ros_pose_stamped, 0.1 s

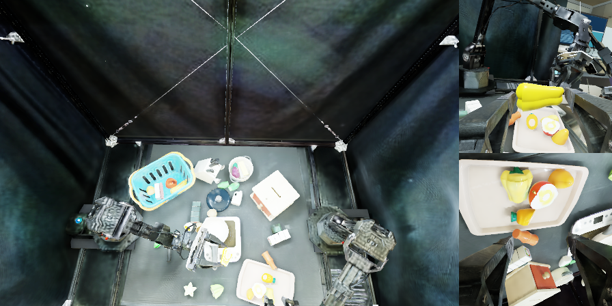R -256 -182 124, 35 24 -91, 6 96 28, 59. L -119 9 182, -24 -93 26, -94 29 20, 56. Camera -173 6 1137, 44 -2 -90, 1 -100 3
right_pose: {position: {x: -0.2561, y: -0.1816, z: 0.1242}, orientation: {x: 0.053, y: 0.975, z: 0.132, w: 0.171}}
right_gripper: {position: 0.0595}
left_pose: {position: {x: -0.1189, y: 0.0085, z: 0.1816}, orientation: {x: 0.420, y: -0.438, z: 0.421, w: 0.674}}
left_gripper: {position: 0.0564}

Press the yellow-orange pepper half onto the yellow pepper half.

right_pose: {position: {x: -0.2702, y: -0.1855, z: 0.0779}, orientation: {x: 0.050, y: 0.981, z: 0.070, w: 0.173}}
right_gripper: {position: 0.0599}
left_pose: {position: {x: -0.1079, y: 0.0171, z: 0.1783}, orientation: {x: 0.427, y: -0.439, z: 0.426, w: 0.666}}
left_gripper: {position: 0.0493}
